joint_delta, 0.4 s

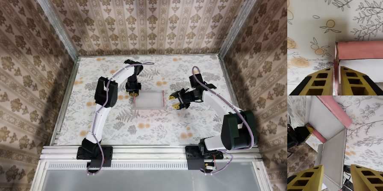R joints 11 80 51 -42 -42 65, 259 -140 131, 10 70 -70, -70 -45 -55, 37. L joints -27 141 121 -82 8 -25, 371 92 24, -25 -3 -97, -2 -100 3, 5. Camera -169 0 946, 50 3 -86, 0 -100 -3

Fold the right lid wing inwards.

R503518514457529532501 L500500500500500500496
